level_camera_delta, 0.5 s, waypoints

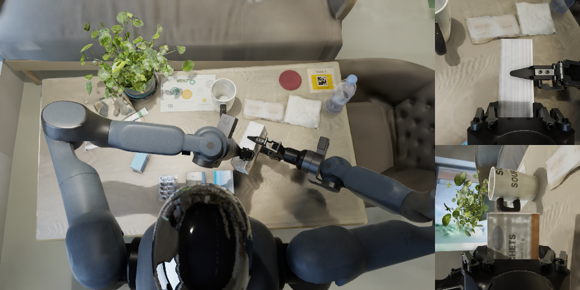R 124 1149 381, -86 29 42, 29 96 -7, 79. L 102 1141 339, 40 90 18, 86 -29 -42, 51. Camera 1267, 1 95 31, 100 -1 0

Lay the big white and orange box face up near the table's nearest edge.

R500501500500500500489 L499500501500500500496
